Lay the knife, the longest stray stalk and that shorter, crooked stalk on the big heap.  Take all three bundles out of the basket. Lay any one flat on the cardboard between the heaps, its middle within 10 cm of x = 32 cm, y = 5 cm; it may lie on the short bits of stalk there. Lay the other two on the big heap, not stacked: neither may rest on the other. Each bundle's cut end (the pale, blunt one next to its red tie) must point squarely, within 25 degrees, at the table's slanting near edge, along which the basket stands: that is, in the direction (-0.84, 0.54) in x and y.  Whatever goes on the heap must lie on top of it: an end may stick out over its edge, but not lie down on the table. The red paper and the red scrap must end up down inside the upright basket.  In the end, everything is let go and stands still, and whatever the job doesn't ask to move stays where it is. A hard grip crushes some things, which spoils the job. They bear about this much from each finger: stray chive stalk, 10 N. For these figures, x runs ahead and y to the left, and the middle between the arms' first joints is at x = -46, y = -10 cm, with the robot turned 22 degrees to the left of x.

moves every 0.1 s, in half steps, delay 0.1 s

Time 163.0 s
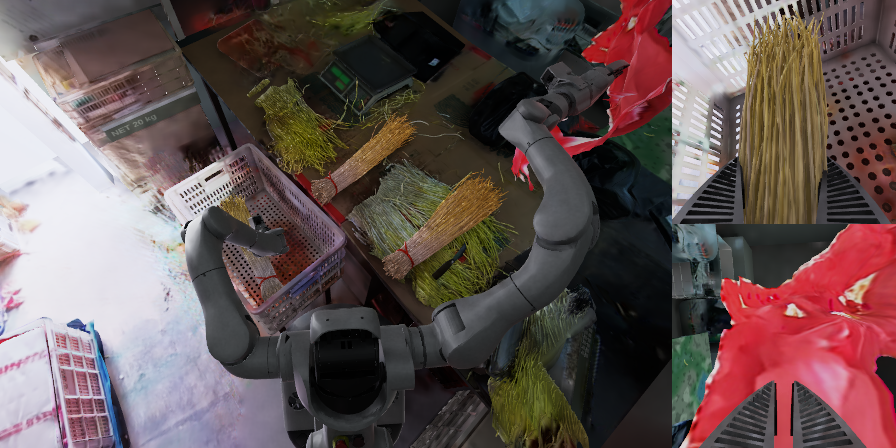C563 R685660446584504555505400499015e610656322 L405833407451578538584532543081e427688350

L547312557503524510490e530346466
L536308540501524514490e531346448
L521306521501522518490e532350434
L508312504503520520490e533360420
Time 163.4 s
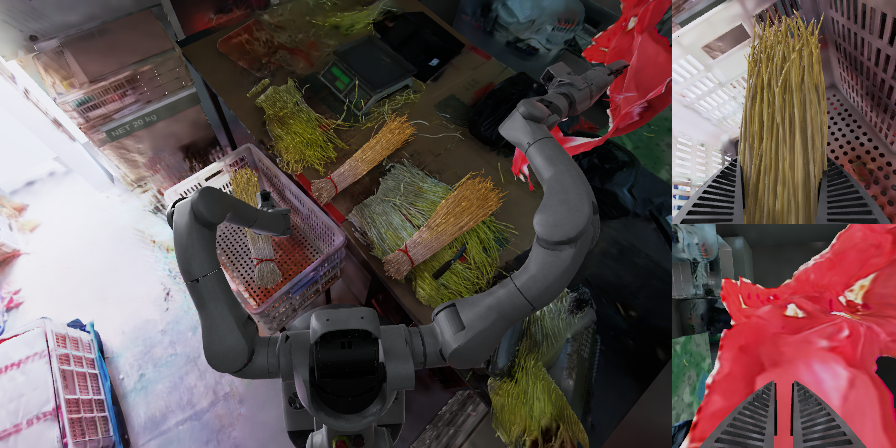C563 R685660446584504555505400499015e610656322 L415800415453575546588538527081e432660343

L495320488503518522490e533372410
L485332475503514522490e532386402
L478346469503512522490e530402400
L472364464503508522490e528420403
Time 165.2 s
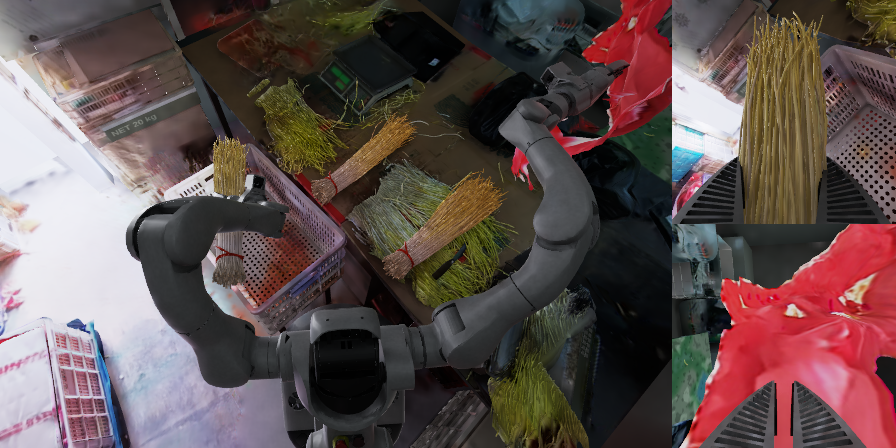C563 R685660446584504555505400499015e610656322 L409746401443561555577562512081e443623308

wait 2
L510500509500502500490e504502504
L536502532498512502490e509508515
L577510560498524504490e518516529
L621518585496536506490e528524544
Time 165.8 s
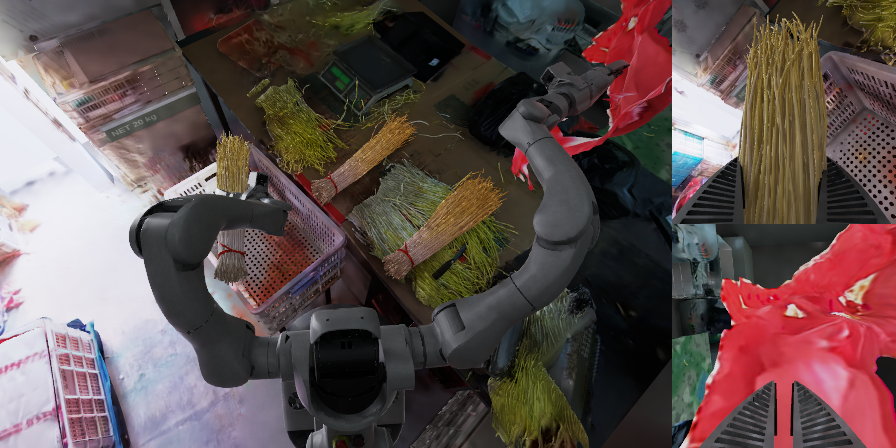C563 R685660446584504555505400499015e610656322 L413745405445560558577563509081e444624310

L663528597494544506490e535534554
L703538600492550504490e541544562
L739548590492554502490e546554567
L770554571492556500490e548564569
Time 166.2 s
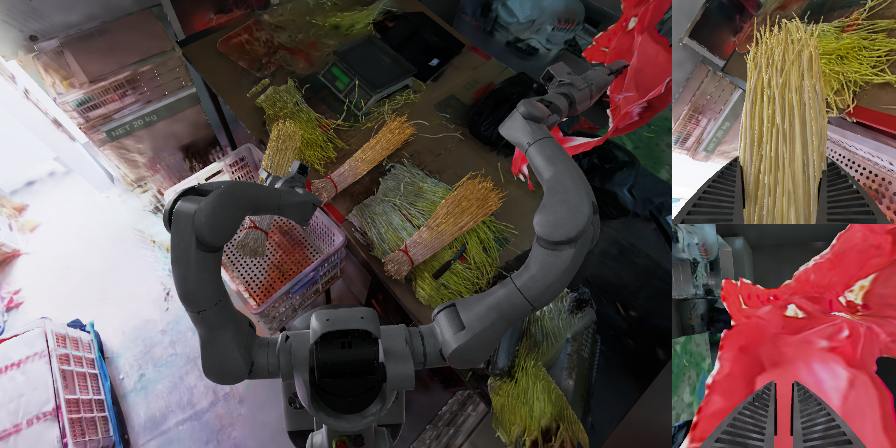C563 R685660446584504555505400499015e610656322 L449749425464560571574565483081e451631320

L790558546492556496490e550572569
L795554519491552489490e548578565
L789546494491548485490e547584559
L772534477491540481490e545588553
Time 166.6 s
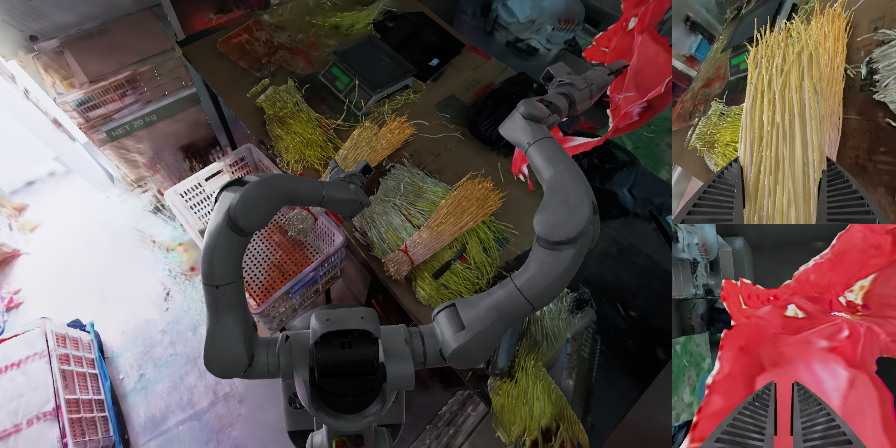C563 R685660446584504555505400499015e610656322 L509755434496564577566560454081e461644332

L744526466489532479490e543590547
L709520462487524479490e540588538
L666516465485516479490e534584532
L630518469483508479490e529578526
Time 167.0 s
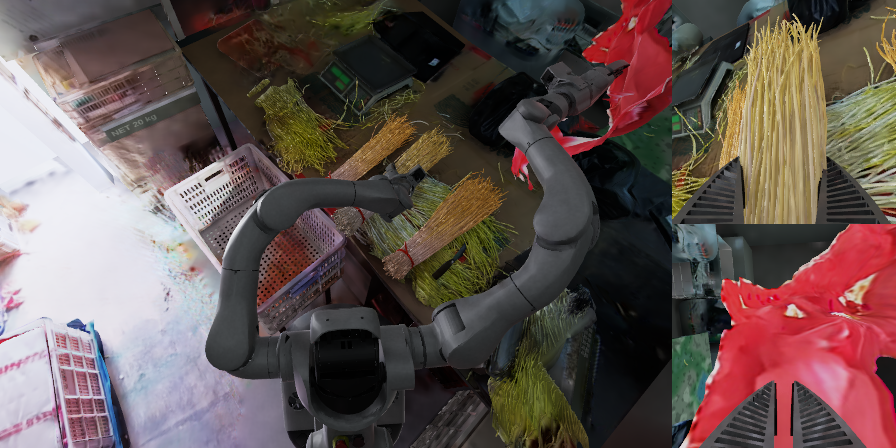C563 R685660446584504555505400499015e610656322 L557756429522566571562546437080e469660340

L594522475481504483490e523570519
L565528478481500487490e519562513
L541530482483498489490e515550511
L527528485486498491490e510538507
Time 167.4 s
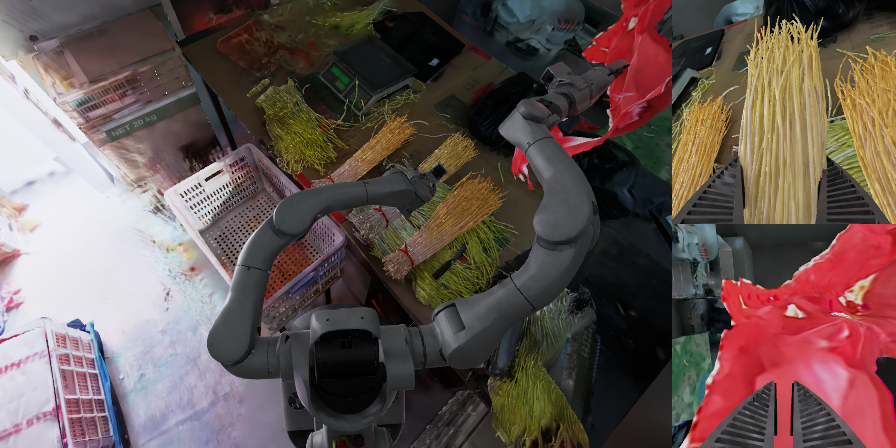C563 R685660446584504555505400499015e610656322 L575758425532571563566531432080e474673343

L515518491490500495490e506524504
L506510494e504512502
L504506496
L504500498
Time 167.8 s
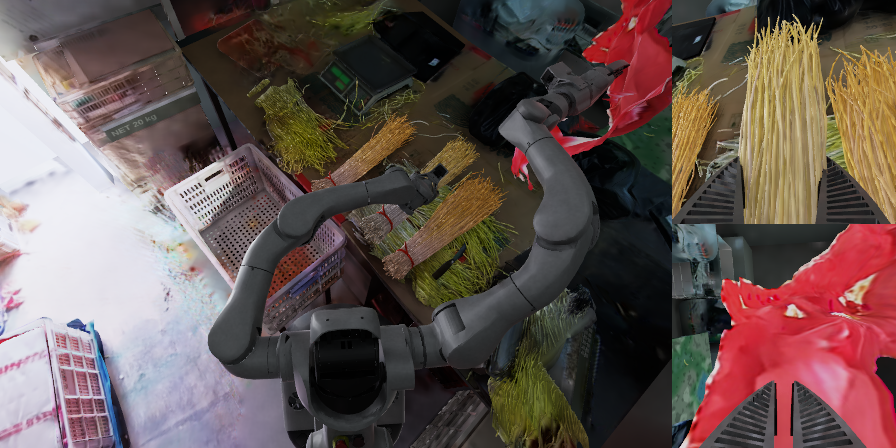C563 R685660446584504555505400499015e610656322 L577761424533573559568525431080e475677344

hold
hold
hold
hold
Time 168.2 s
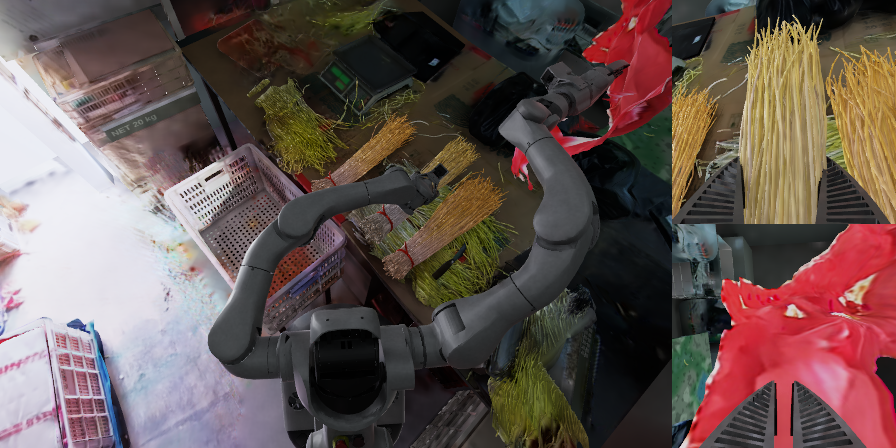C563 R685660446584504555505400499015e610656322 L577761424533573559567525431080e475677344

hold
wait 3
L500542502e502524504
L500616502e507564510
L500642494e510576509
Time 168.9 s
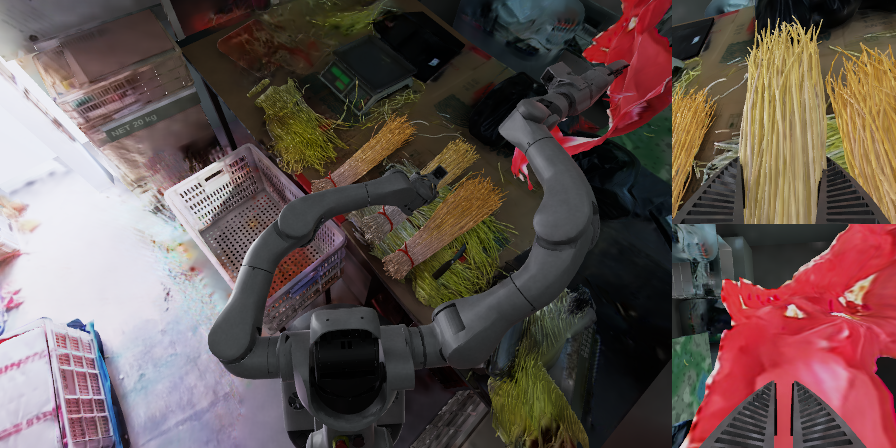C563 R685660446584504555505400499015e610656322 L577767425533573560567526431080e475679344

L505584486e506546504
L509520490
L504498500
L502498502
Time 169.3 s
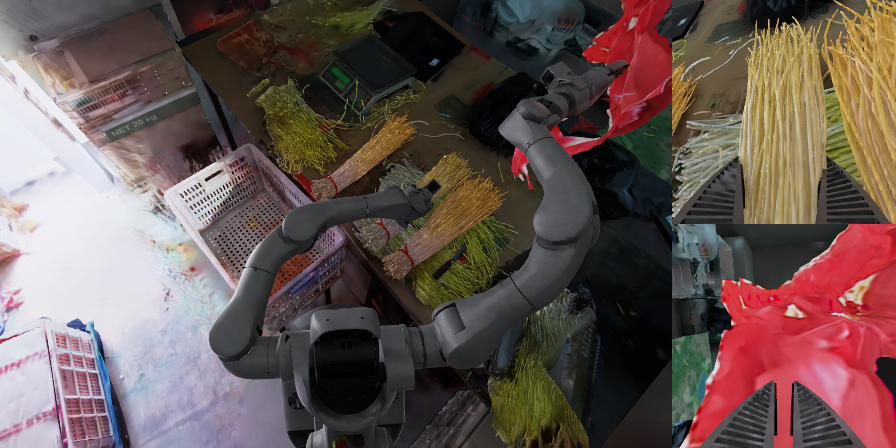C563 R685660446584504555505400499015e610656322 L577781423533574559567525430080e476688346

hold
hold
hold
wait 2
L500500500502500500523
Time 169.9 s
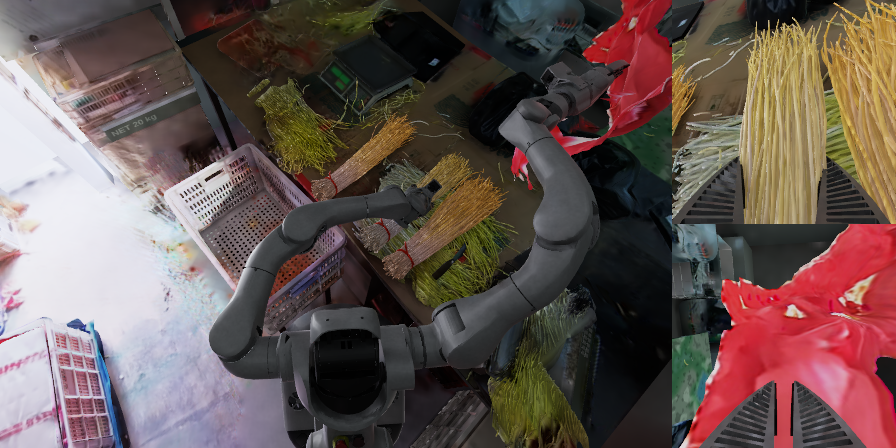C563 R685660446584504555505400499015e610656322 L578781423534573559567525430080e476688346

L500500500502500500523
L500502500500500500521
L496506498
L498504496
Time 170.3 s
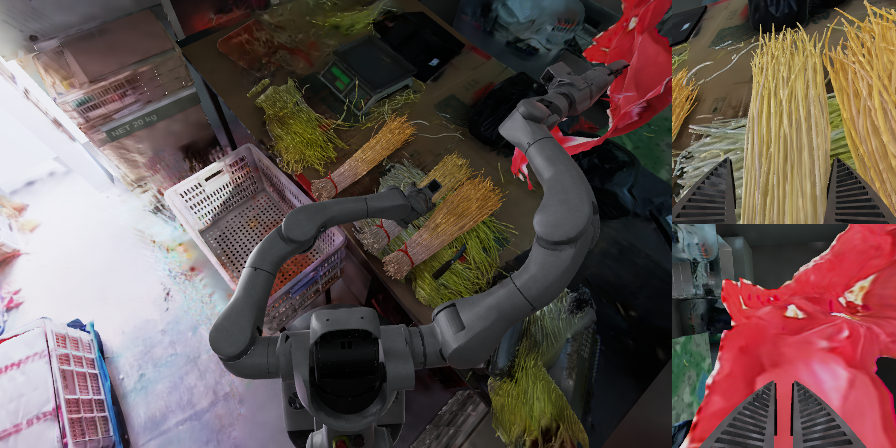C563 R685660446584504555505400499015e610656322 L578780424534572560567526431100e476688346

L498504496
L498504496
L500502496
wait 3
L490444499498498500500e488468501
L472334490e458406502
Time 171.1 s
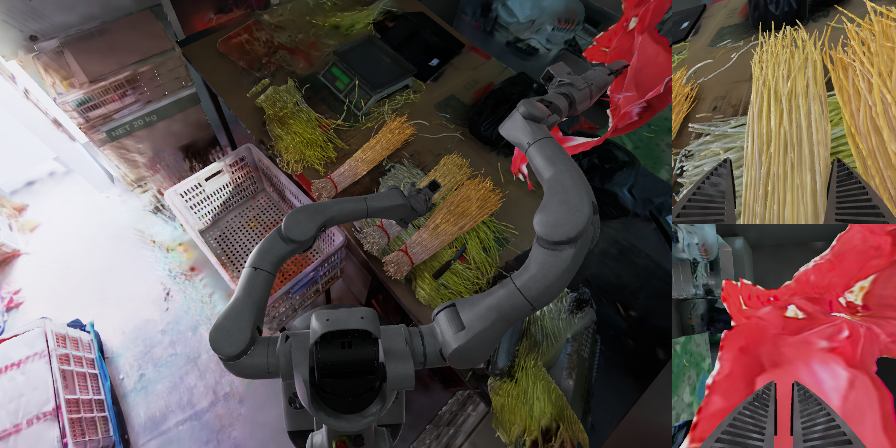C563 R685660446584504555505400499015e610656322 L577779423534573559567525431100e475686346

L466292492504500500500e448388497
L476372503508502502500e468434494
L488462505
L498496502
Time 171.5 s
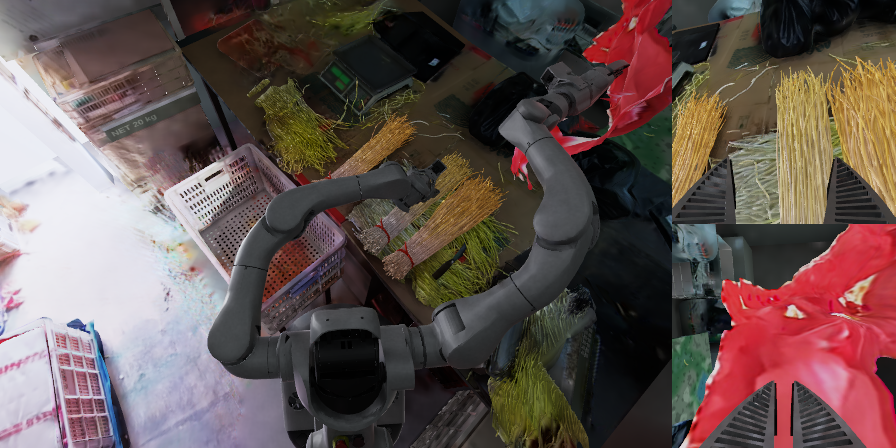C563 R685660446584504555505400499015e610656322 L573752421534573559567526430100e468672345

L500496504
L500496504
L500496504
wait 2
L494498508498496498500e494502502
L470496528494490494500e482502507
L435498556491480489500e461504514
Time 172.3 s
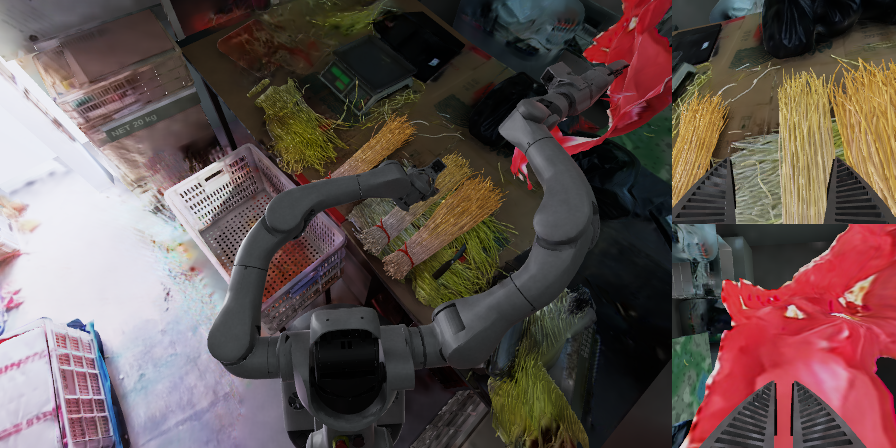C563 R685660446584504555505400499015e610656322 L572751422533573560568525431100e467672346

L397494586487470485500e443506519
L362492608483460481500e425510522
L325496624479450475500e409514521
L286502630478444471500e393518516
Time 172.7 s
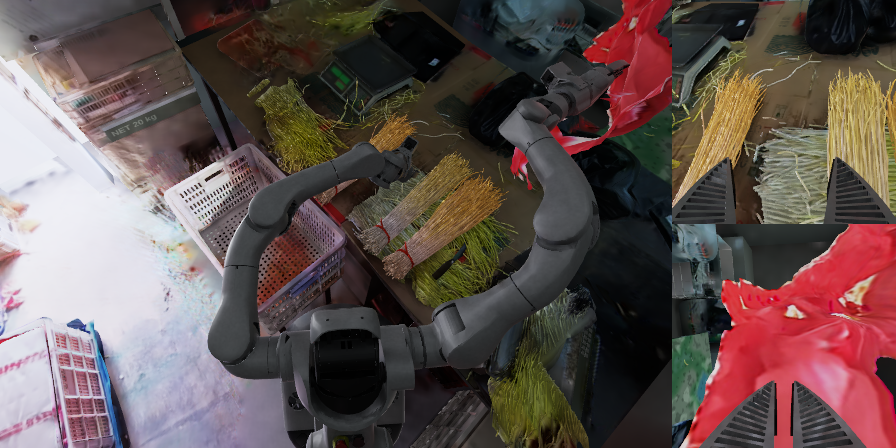C563 R685660446584504555505400499015e610656322 L551750439529576559583510446100e455673349

L250504630478438469500e379520509
L217508620476432465500e372522499
L188516600478428463500e365524486
L296514559487454477500e415516487
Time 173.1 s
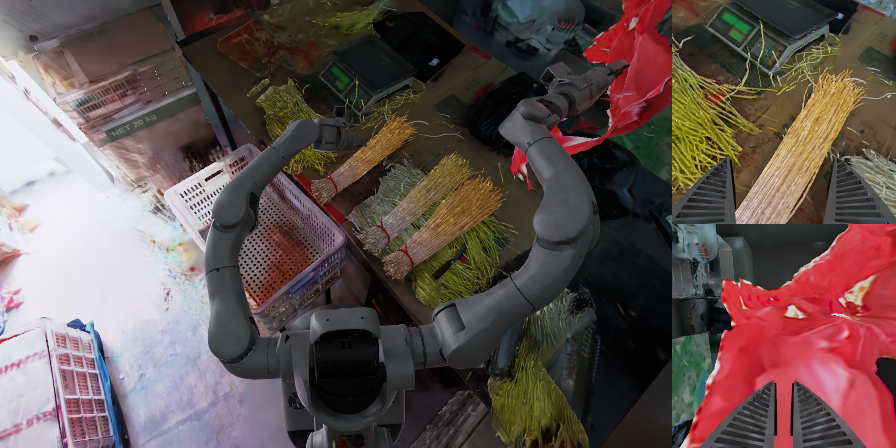C563 R685660446584504555505400499015e610656322 L503750462522579557597483485100e433677350

L281514542489452477500e413518477
L220516530486440465500e390522462
L270516523491452477500e418516469
L266520501491452477500e418516459
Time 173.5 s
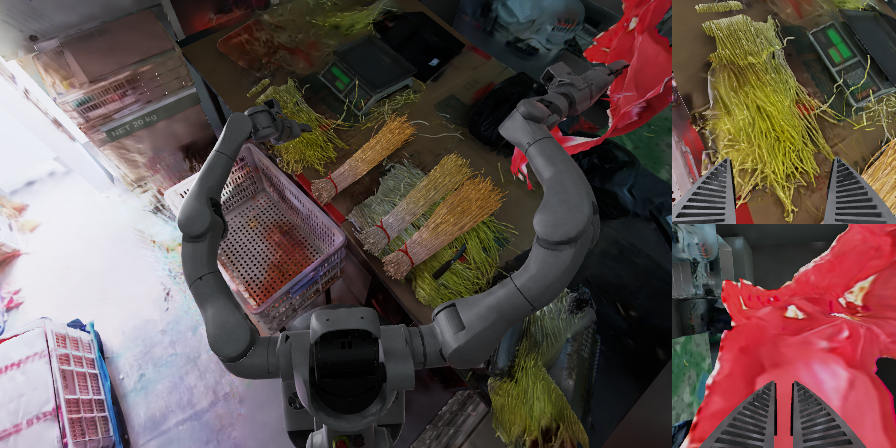C563 R685660446584504555505400499015e610656322 L456752471517580558591465521100e414680345

L211516478492438467500e401518440
L267520479493452480500e427514452
L268514457497452480500e429512444
L226508428500442472500e418514423
